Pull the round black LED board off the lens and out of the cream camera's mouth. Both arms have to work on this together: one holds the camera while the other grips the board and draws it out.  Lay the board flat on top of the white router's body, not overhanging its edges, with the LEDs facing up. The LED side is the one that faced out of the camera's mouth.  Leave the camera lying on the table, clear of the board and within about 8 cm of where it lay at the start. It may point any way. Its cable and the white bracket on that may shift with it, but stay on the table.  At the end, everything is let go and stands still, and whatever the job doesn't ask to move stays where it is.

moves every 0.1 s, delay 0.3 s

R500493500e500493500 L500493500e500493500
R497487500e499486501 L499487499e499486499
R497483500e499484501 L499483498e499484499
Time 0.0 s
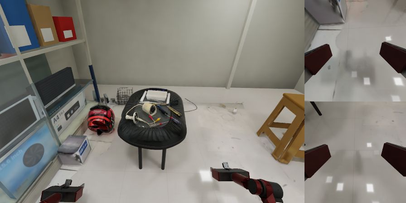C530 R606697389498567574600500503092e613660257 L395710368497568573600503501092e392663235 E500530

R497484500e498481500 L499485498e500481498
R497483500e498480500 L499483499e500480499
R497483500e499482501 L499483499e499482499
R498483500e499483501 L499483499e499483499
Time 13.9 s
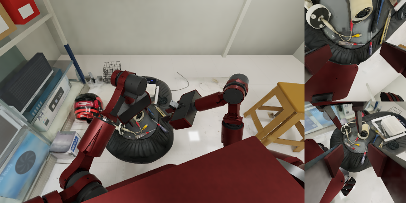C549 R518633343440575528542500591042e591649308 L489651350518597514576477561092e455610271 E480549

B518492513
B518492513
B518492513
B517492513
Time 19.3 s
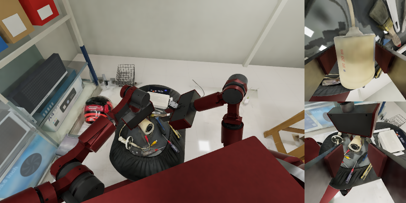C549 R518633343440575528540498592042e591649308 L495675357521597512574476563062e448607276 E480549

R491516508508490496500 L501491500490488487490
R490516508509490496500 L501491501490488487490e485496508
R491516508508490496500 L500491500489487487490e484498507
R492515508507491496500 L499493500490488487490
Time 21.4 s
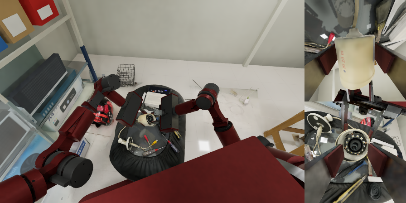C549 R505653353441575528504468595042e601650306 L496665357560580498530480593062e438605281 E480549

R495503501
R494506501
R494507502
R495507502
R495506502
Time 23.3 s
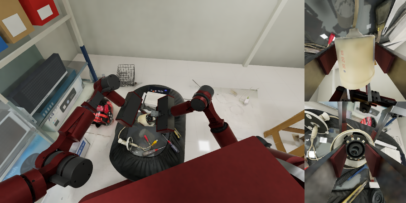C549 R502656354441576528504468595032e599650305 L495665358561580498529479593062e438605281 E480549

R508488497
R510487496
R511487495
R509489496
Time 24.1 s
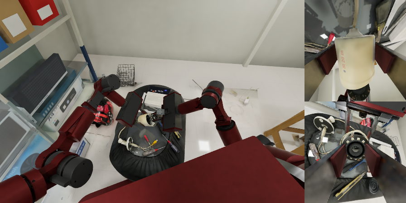C549 R508648351441576528504468595032e601649308 L496665357560580498529480593062e438605281 E480549

hold
R504500507499500498490
R508500515498500496490
R511500524497501493490 L500501500502503503490
R514500531496501491490 L500503500505506507490
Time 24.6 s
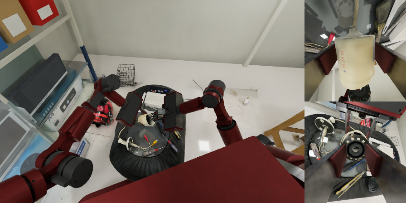C549 R509648351441576528504468595032e601648309 L496665357560580498529480593062e438605281 E480549

R515500536495501491490 L500505500508509510490
R516500537495501490490 L500506499510512512490
R513500535495501490490 L500507499511513514490
R510500535495501490490 L500508500512514515490
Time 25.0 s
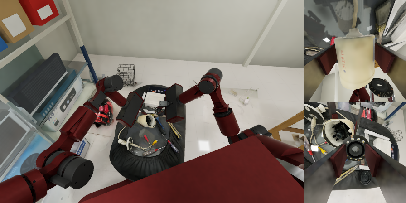C549 R514648363451584524502473596032e598643319 L495666357554584499536478590062e439604281 E480549

R505502533495501490490 L500509500511514515490
R501504531495501490490 L499509500511513514490
R498507530495501489490 L500508500509511512490
R497509531494501489490 L500508499507508509490
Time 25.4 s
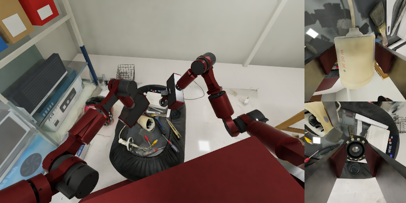C549 R520650378465592517499481598032e594633332 L495670358535593505559474576062e444605279 E480549

R496510531494501489490 L500507500505505505490e498506498
R495510530494501489490 L500508499502503503490e495503501
R495509527495501490490e465474512 L499507500
R495508524496501490490e464475509 L500506500501501501490
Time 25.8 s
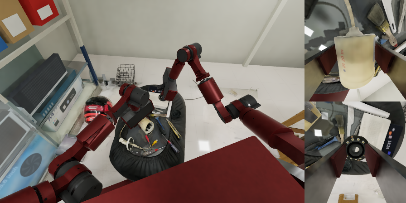C549 R519654391481598509498490600032e585622342 L495673358521597513573475563062e447608277 E480549

R496508518496501492490 L500505500
R496504514497500495490 L500504500
R498501507
hold
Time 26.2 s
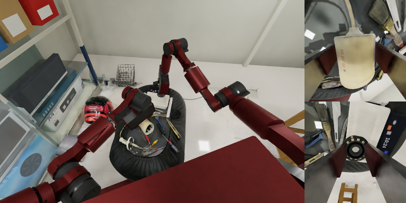C549 R517659402497600502499498600032e572612348 L495676357519597514575476561062e446609277 E480549

hold
hold
R500512501 L500500500500501501525
R500524501 L500499500500501501525
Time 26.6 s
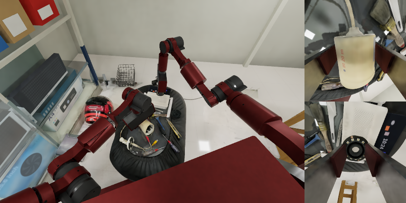C549 R517659405500600500499500600032e567607349 L495676358519597514575476561062e446609277 E480549

R500529499 L500499500501500500514
R501531499
R501522500 L498489498
R500511500e493507493 L496478497
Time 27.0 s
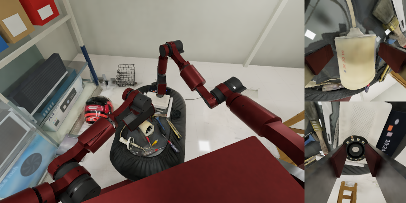C549 R517666406500600500499500600032e567609348 L495677358519597514576476561086e446609277 E480549

R500507499e493506493 L495475496
R499506498 L495475496
R500503500 L497486498e495499502
L499497499e496499502
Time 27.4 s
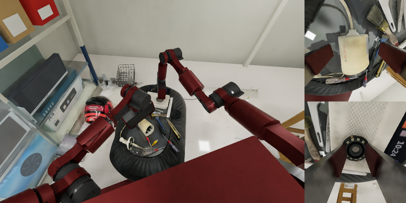C549 R517674406500600500498500600032e566612346 L494670357519597515576476561087e445610276 E480549

hold
hold
R499500499501500500515
R500500500501500500515 L500499500499499499500
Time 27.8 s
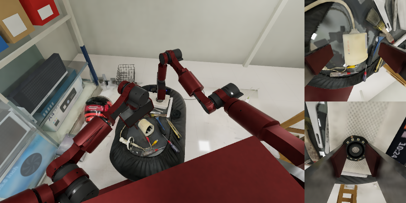C549 R517675406500600500499500600032e566613345 L493666356519597514576476561087e444611276 E480549

R500495500500500500507 L499495499
R500489500 L498490499
R500486500 L497485498
R499483500e494496499 L497481497
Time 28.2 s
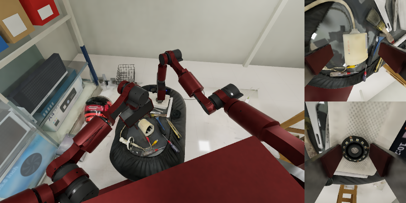C549 R517675405500600501498499600047e566613345 L492666356519597514576476561087e444610276 E480549

R503477496e497500498 L497480498
R507472491 L497480498
R507474491 L497484498
R508477491 L498488498
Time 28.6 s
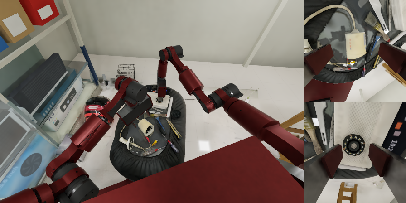C549 R517668405500600501498499600046e565612345 L491659355519597514575476561087e444610277 E480549

R505487495 L499494499
R501497499
hold
hold
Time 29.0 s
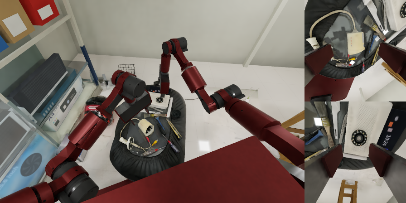C549 R520658402500600501498499600046e567612346 L490653354519597514576476561087e444609277 E480549

hold
hold
hold
hold
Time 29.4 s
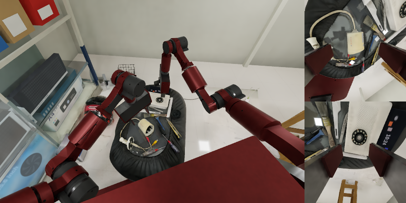C549 R520657402500600501498499600046e567612346 L490653354519597514575476561087e444609277 E480549

hold
hold
hold
hold
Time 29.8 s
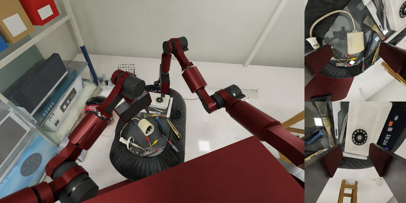C549 R520657401500600501498499600046e567612346 L490653354519597514575476561087e444609277 E480549

hold
hold
hold
hold
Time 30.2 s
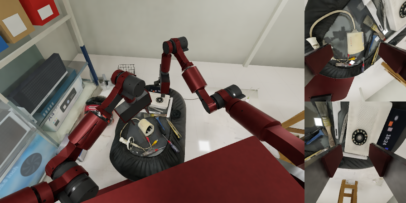C549 R520657401500600501498499600046e567613346 L490653354519597514575476561087e444609277 E480549

done
